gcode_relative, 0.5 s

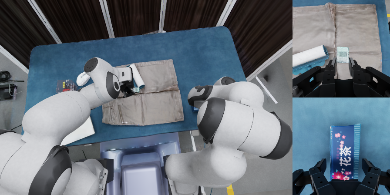R 344 -424 39, 1 -1 -100, -100 -4 -1, 72. L 408 5 170, 2 -43 -90, -100 -5 0, 25. Camera 39 -47 1116, 32 -2 -95, -5 -100 1

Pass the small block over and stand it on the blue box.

T1 G91 G1 X11.6 Y59.3 Z75.5 A6.0 B0.3 C0.1 S71.7
T2 G91 G1 X0.1 Y-0.1 Z-0.3 A0.0 B0.0 C0.0 S0.3
